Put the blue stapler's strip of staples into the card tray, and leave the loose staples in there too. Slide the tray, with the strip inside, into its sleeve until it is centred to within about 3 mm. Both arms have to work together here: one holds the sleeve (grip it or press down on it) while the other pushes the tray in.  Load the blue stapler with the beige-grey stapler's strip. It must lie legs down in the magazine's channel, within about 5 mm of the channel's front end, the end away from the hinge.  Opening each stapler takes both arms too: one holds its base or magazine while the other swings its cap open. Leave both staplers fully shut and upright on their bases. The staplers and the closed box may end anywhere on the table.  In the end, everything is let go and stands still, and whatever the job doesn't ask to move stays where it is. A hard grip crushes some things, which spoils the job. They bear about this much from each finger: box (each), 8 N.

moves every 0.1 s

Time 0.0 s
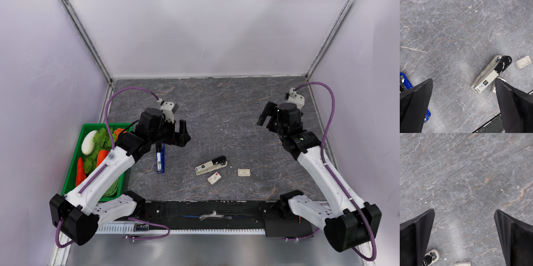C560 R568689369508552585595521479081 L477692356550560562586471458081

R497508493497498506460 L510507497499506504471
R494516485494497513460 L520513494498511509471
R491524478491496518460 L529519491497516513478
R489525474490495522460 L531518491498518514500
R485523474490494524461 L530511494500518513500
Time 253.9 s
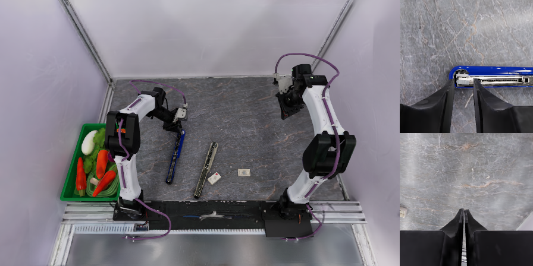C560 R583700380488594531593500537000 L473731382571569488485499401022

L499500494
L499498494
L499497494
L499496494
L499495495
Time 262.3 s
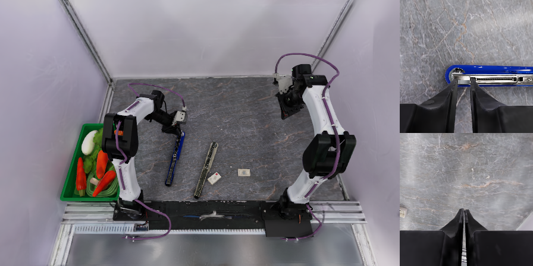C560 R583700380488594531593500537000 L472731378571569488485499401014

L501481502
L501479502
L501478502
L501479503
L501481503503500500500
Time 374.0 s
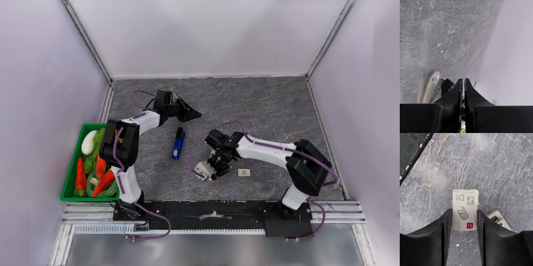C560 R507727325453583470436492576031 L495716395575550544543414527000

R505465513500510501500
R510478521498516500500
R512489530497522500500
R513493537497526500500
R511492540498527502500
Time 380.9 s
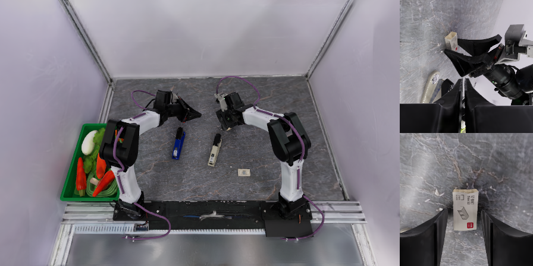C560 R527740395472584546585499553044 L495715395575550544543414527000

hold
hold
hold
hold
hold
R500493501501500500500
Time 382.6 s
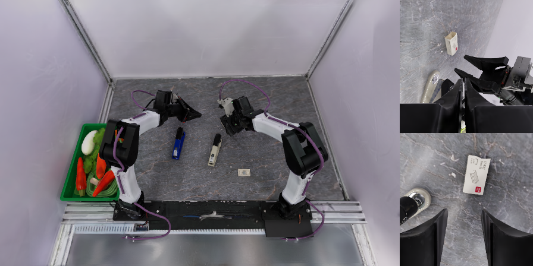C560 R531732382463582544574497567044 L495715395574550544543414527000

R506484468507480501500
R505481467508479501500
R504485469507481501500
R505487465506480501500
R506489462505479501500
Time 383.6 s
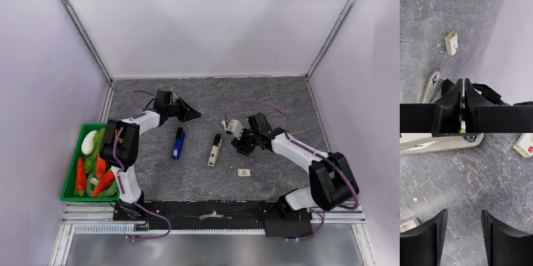C560 R538727357448580530539490592044 L495715395574550544543414527000

R509497455502479499500
R508498459501481499500
R508499458501481499500
R507500461500482499500
R507502462499483499500
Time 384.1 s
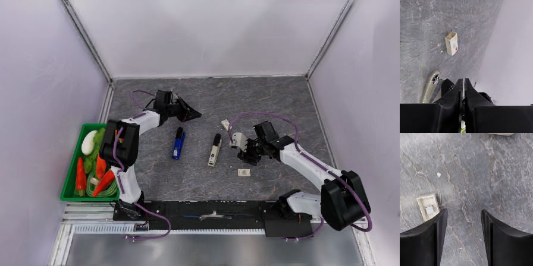C560 R542726344444580522519487597044 L495715395574550544543414527000

R505502471499487500500
R504505476497490500500
R503509479497492500500
R503510480496493500500
R502510481496494500500
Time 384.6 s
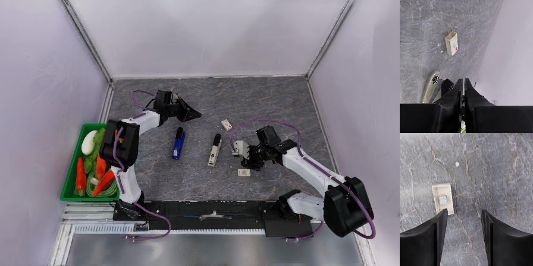C560 R544728338444581514508488599044 L495715395574550544543414527000

R501507483497495500500
R501506485498495501500
R501506484497495501500
R501506484497495501500
R500504487498496501500
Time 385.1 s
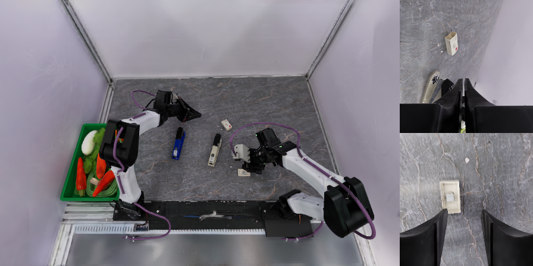C560 R545730335444582510504490599044 L495715395574550544543414527000

R500503489498497501500
R499501490
R499500491
R499500491
R499500492
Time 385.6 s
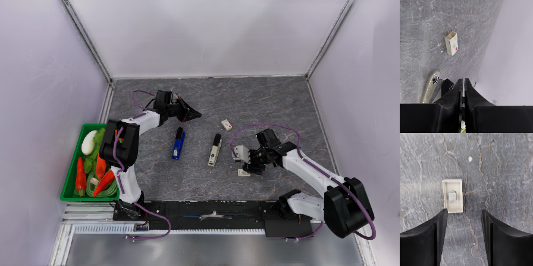C560 R545730335444582510503490599044 L495715395574550544543414527000

R499500493
R499500495
R499501496
R499501498
hold
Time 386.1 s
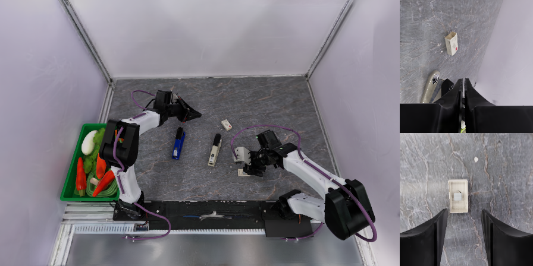C560 R545731333443582508502492600044 L495715395574550544543414527000

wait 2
R499506502501500500500
R499512502502499501500
R499513503
R498508505503499501500
R496502507503499501500
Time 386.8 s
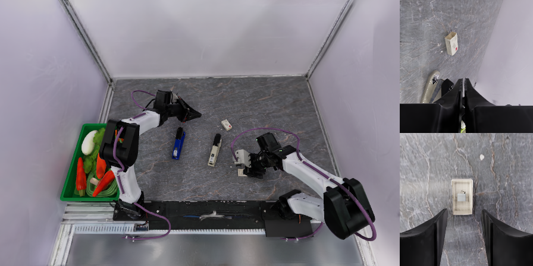C560 R545734332443582507501492600044 L495715395574550544543414527000

R497503506501499500500
R499507503498499499500
R499507502
R499507502498500499500
R499506502499500499500
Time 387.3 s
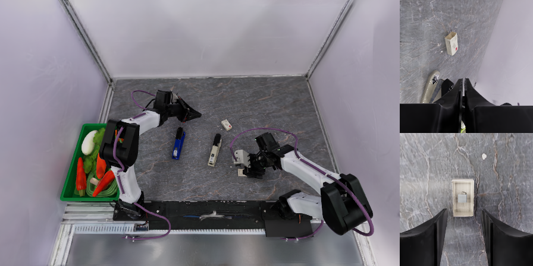C560 R545736331444583505501495600044 L495715395574550544543414527000

R499506502499500499500
R500508501497500498500
R501510500497500498500
R500509500497500498500
R500506501
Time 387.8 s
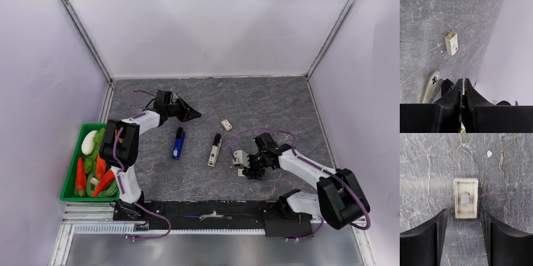C560 R546738330446584501501499600044 L495715395574550544543414527000

R499503503
R499502503500500500481
R499502503500500500481
R499502503501500500485
R499502503
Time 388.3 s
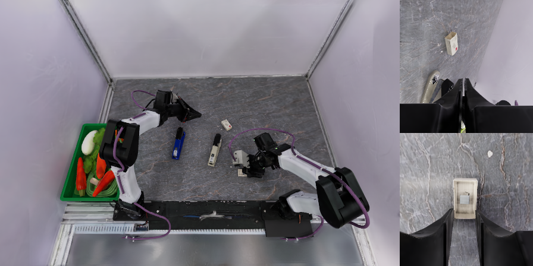C560 R546739330446584501501500600027 L495715395574550544543414527000

R500501503
R500501502
hold
hold
hold
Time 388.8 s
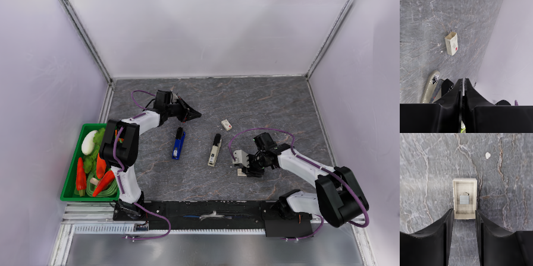C560 R545739331445584501501499600027 L495715395574550544543414527000

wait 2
R502501499
R502501499
R502501499
R502501499
R502501499
R502501499
R501501499
R501501498
R500495501501500500500 L514506500
R500489503503500501500 L528511501
R499484504504500502500 L537516502
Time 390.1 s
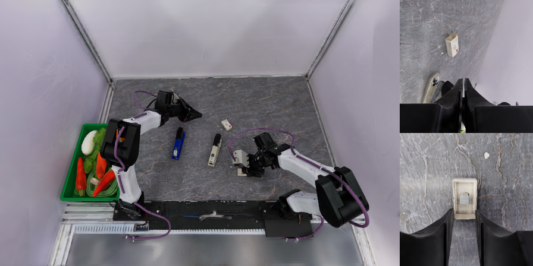C560 R546738331445584502500498600027 L497717395574551544543414527000

R498480510504503502500 L545518502
R496477515502506502500 L546516504502499498500
R495476520501508501500 L541511508503497498500
R492477532501513501500 L542511510503497497500
R491482540500518500500 L543511510503497498500
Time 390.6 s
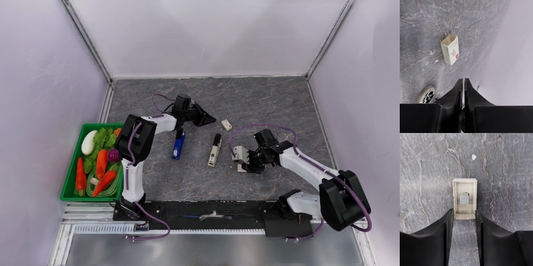C560 R545734335446584506505496600027 L514726394575552541544414527000

R493488537498518500500 L536509510503497498500
R492488544500521500500 L531517507502497499500
R490485551502523500500 L527524506501497499500
R490484546503520501500 L520520506501497499500
R489484551503522501500 L513513505501497499500
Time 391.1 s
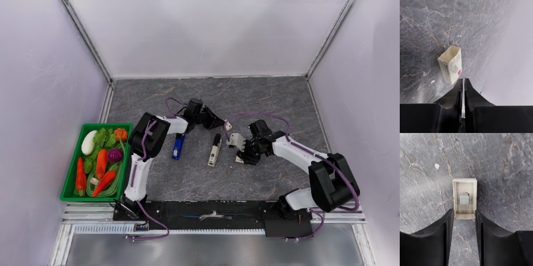C560 R544734345453587512524500597027 L524734395575552542545415527000

R489484553503523501500 L506501505502497498500
R489484560502527500500 L505492506503498498500
R488484563503528500500 L505492504503499498500
R491485550503522501500 L505494503
R492485545503521501500 L505494502
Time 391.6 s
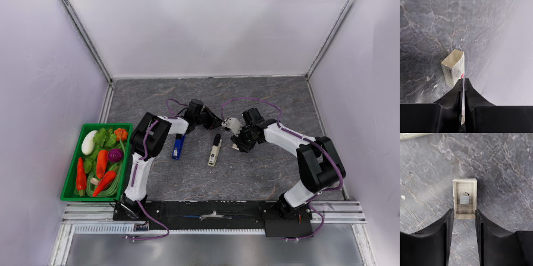C560 R542733361462590522548499588027 L524736396574552543544415528000

R493486540503519502500 L505494502
R492485541503519501500 L504496501
R493486535503516502500 L502497500
R494488532503514502500
R495489527503512502500
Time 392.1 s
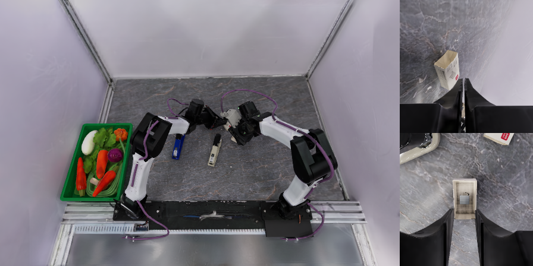C560 R540733369467590527561498579027 L525735396574550544543414526000

R494490526504511502500
R494489525504510502500
R494489525504509503500
R493488527505508503500
R493488526505508503500
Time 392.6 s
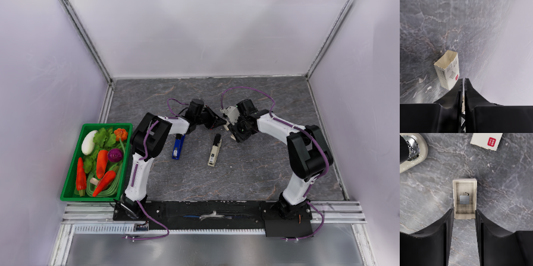C560 R540734373470591529567498574027 L525735396574550544543414526000

R494488524505507503500
R494487521505506503500
R494486519505505503500
R494486518505504504500
R494486518505504504500
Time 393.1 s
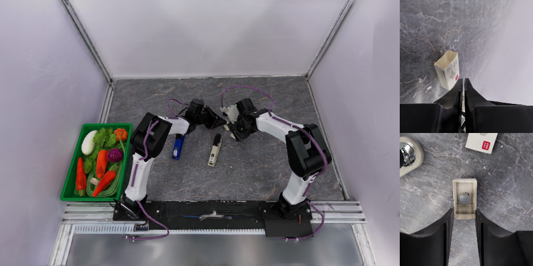C560 R540734374472591530569498572027 L525735396574550544543414526000

R493487517505503504500
R494488516505503503500
R496493511503502502500
R499497505
hold
